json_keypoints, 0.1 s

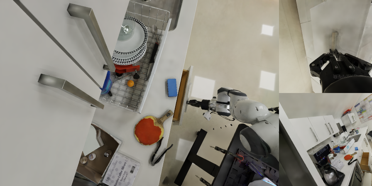R 461 -324 -280, 81 24 -54, 52 13 84, 17. Camera 688 9 938, 10 -18 -98, -87 -50 0
{"arm": {"points": [364.6, -352.0, -215.4, 451.7, -326.1, -296.0, 471.2, -321.1, -264.7]}}

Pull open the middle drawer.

{"arm": {"points": [303.6, -365.8, -212.2, 394.8, -340.2, -286.6, 405.5, -337.4, -269.8]}}
